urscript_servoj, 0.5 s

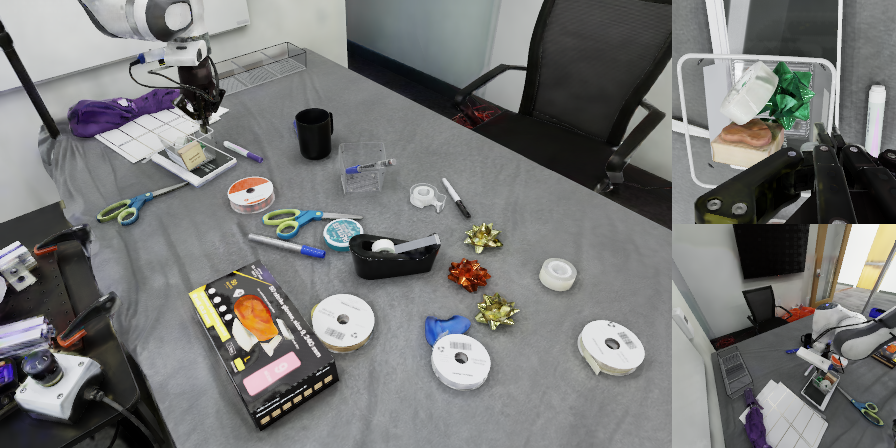R joints 9 32 16 -114 -12 139 110, 531 241 89, -9 -2 -100, 98 18 -10, 3. Camera 265 -724 608, 40 62 -67, 81 -58 -5
servoj([0.1509, 0.5617, 0.2716, -1.9867, -0.2068, 2.4294, 1.9193])
rq_move(246)

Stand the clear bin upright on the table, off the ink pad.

servoj([0.0543, 0.3653, 0.3276, -2.1863, -0.2242, 2.4296, 1.5112])
rq_move(255)
